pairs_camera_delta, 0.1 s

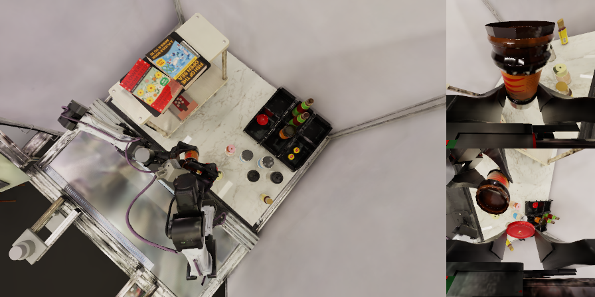R -57 83 648, 1 -54 84, 52 -72 -46, 66. L -128 28 782, 100 6 1, -6 87 49, 64. Camera 1024, -1 -13 -99

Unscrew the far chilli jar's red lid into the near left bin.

R: position x=+37 y=-24 z=-8 rotation rx=+2.1 ry=-9.6 rz=+13.2 grip=-15 | L: grip=-17
